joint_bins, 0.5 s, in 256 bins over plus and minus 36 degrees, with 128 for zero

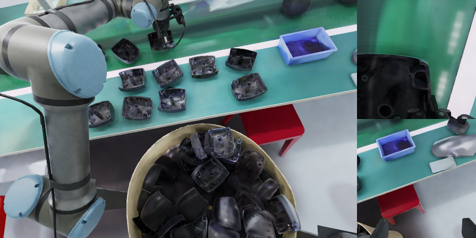R joints -72 -54 -110 -78 84 16, 373 -527 446, 51 3 -86, 1 -100 -4, 87. L joints -98 -135 -68 -68 95 50, 730 263 51, -2 6 -100, -85 -53 -1, 8. Camera 76 -7 766, 37 16 -91, 19 -98 -10

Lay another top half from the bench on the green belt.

128 128 128 128 128 128 254 128 126 126 132 128 128 0
